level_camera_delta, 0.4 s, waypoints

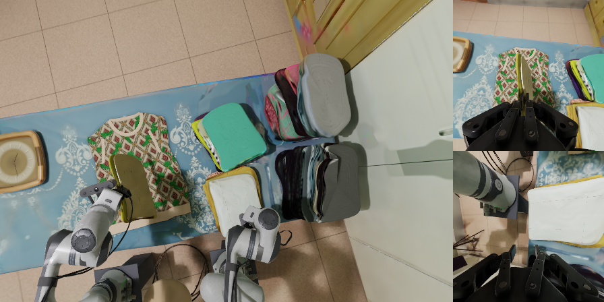R 166 1213 -221, 6 97 -23, -25 24 94, 50. L -435 1083 -48, -8 91 40, 96 -4 28, 9. Camera 1437, 0 100 10, 100 0 0

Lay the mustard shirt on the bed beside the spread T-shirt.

R500500500500500500499 L361515427498511503491
